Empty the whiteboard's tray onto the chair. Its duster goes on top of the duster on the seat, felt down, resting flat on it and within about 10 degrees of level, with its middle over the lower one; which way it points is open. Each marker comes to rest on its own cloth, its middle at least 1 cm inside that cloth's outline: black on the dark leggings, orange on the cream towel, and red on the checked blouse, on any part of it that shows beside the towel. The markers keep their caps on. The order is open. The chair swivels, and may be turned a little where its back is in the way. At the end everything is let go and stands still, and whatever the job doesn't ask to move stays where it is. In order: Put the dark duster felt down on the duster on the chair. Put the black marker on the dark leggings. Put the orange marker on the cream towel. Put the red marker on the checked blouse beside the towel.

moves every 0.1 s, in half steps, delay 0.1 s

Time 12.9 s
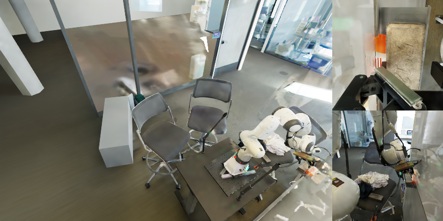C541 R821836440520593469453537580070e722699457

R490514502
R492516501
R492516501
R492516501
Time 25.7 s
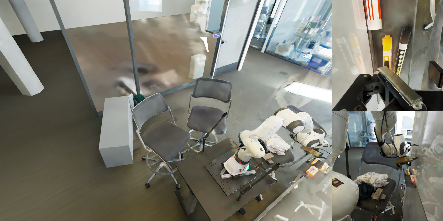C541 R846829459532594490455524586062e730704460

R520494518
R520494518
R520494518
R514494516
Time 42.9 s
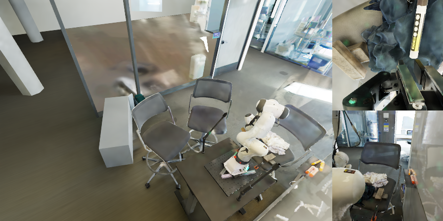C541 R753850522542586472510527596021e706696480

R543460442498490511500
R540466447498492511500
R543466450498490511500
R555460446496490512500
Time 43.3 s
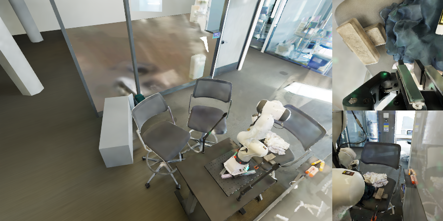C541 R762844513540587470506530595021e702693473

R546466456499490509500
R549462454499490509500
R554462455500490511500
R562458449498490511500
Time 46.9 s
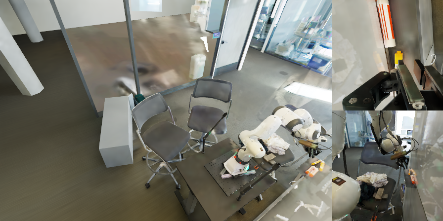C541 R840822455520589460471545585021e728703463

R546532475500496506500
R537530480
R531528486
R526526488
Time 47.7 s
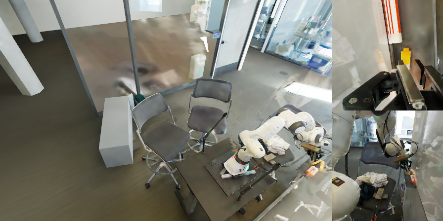C541 R848831450517589458469545584021e737710463

R520520491
R519514493
R517510494
R516504496504496499500
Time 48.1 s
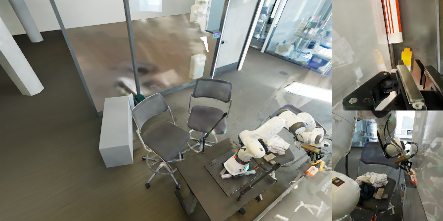C541 R849833450517589458469545584021e739712463

R514502497504496499500
R511500496504496499500
R511500496
R509502497
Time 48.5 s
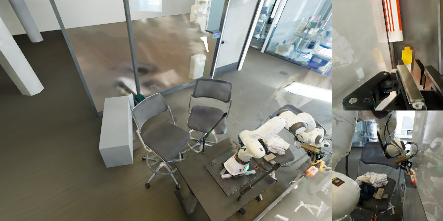C541 R850834450517589458469545584021e740712463

R506502498
hold
hold
R499500504
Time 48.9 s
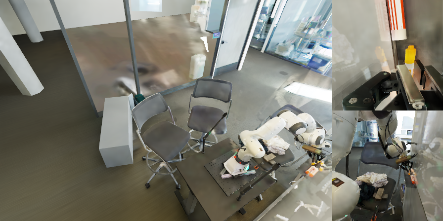C541 R851834449518590459468544584021e740712463

R499500504
hold
hold
hold
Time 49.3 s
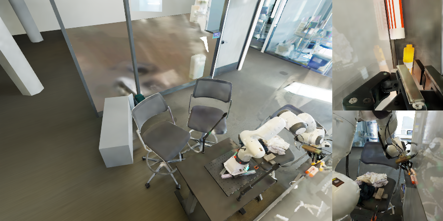C541 R851834449518590460468544584021e740713463

hold
R499510496
R499516496
R501520496
R502522495
R505520496
R505518496
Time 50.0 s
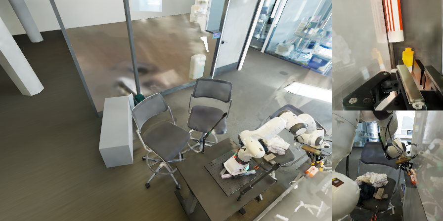C541 R850837449517590460468544584021e741713463

R507516495
R507516495
R505516496
R503510497
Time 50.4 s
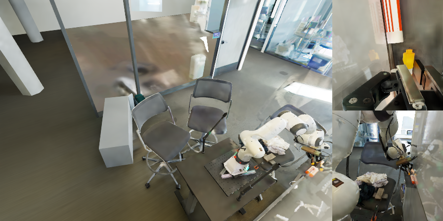C541 R851838449517590460468543584021e742714462

R503510497
R501510497
R501510497
R501510497
R501510497
R501510497
R501510497
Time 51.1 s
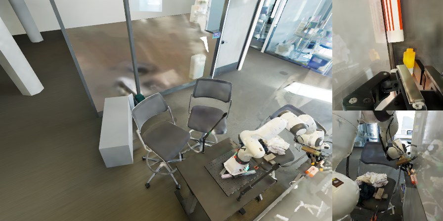C541 R851838448518590461468543584021e742715462

R499510498
R499510498
R497510499
R497510499
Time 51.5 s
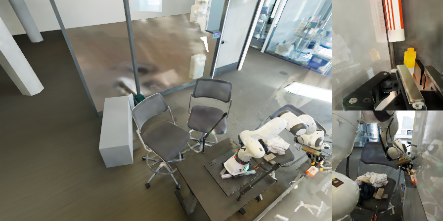C541 R852838448518590460468544584021e742715462

R497510499498500501479
R497510499498500501479
R497510499498500501482
R497510499498500501483
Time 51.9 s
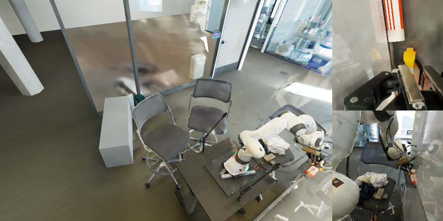C541 R852839448518590460468544584017e742715462

R493464509498500501483
R488418519498500501483
R487420517
R485424516
R483442511
R479458506
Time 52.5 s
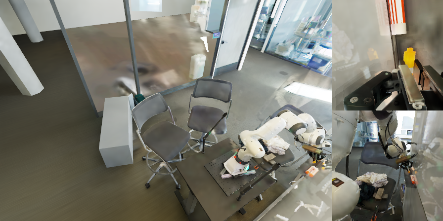C541 R853833450520589460468545584017e740713463

R478468504
R478470504
R481472505
R483478506
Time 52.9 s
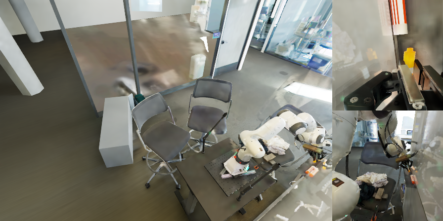C541 R852831450519589459468545584017e739712463

R486486503
R490496502
R496504499
R501506497
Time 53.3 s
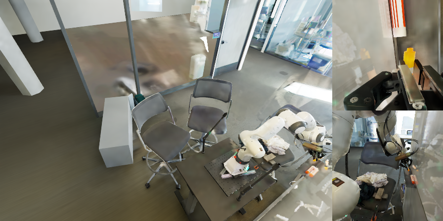C541 R850828451518590459468544584017e737710463

R504506499
R506504500
R508502499
R508502499
R508502499
R508502499
R508502499
R480494497502502499490
R450486493504504499490
R422476490504506499490
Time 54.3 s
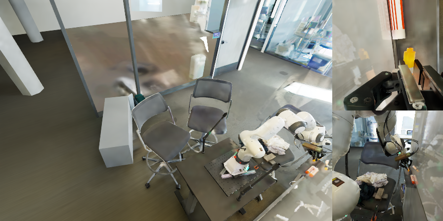C541 R849828450517590459468544584017e736709463

R423474492503506497490
R410470503505510496490
R401470515507514495490
R391470523507516495490
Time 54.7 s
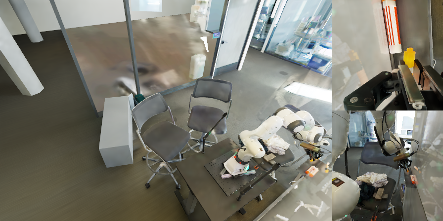C541 R840826450516591461470542585017e731704461

R410476522505512496490
R416482539507516495490
R423490556509520495490
R422496571511524496490
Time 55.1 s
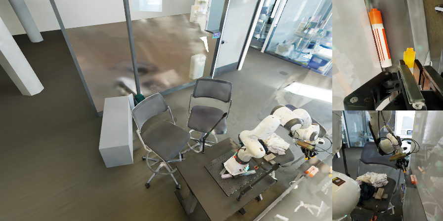C541 R830824453514591462476540588017e723699461

R437496559509520497490
R438496563508522497490
R439496565508524499490
R436498575508528499490
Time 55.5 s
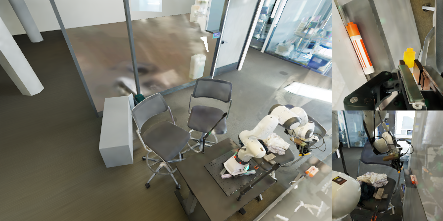C541 R822825463513593466484535592017e719697462

R445498560506522500490
R446498562506524498490
R445500565508526497490
R442504574508528499490
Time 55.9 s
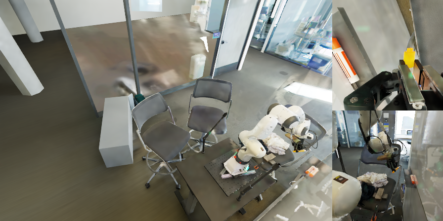C541 R817826474510595470494531595017e717697464

R449500559506524500490
R452502562506524500490
R454504566508526499490
R451508575508528499490
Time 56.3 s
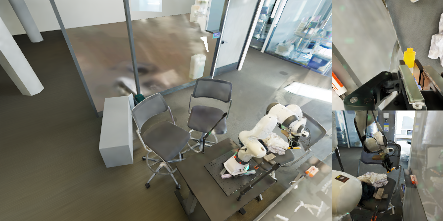C541 R811828485507596474504526597017e716697466

R458506560506524498490
R459510564506524498490
R463514569506526500490
R463520580508528499490
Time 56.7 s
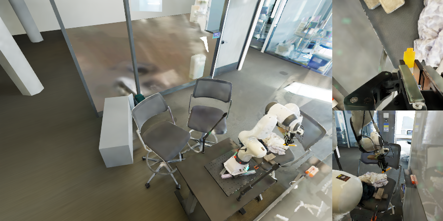C541 R807829495506597478513522597017e716697468

R470518564506522500490
R474522569506524500490
R481524575508526499490
R481526588509528497490
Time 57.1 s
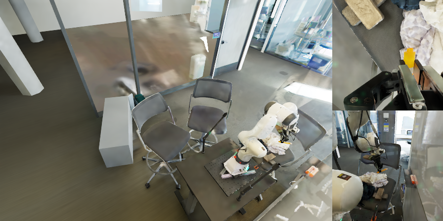C541 R801831506503598482525517595017e716697470

R488522572508522497490
R485524576508522497490
R487526579508526499490
R484528591510528498490
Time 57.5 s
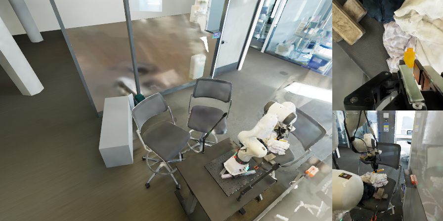C541 R798834517502599486535512593017e717699473

R487524575508524497490
R486524578508524497490
R485526582510526498490
R482526592510528498490
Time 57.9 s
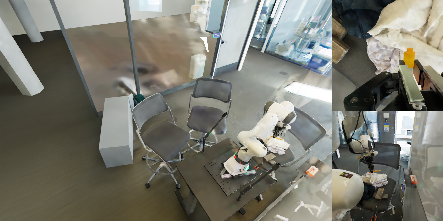C541 R795837528502600491545508589017e719701477

R487522575508522499490
R487532575506522500490
R487542575508522499490
R485550582508524499490
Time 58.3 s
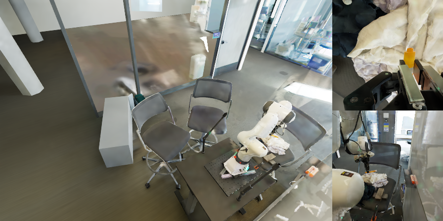C541 R792840539502600495553503585017e721703481

R489540564506518498490
R493548550504514499490
R498552535502510499490
R501554527500508500490
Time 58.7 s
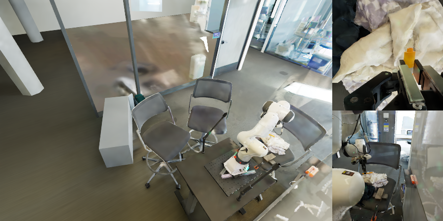C541 R790846548502600499559500581017e724707485

R502552523500506500490
R502546523
R502536518
R504528516
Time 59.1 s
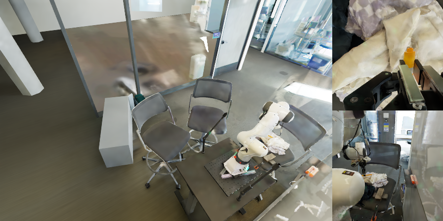C541 R789853550501600499560500580017e727710488

R504524511
R505524509
R505524507
R505526507
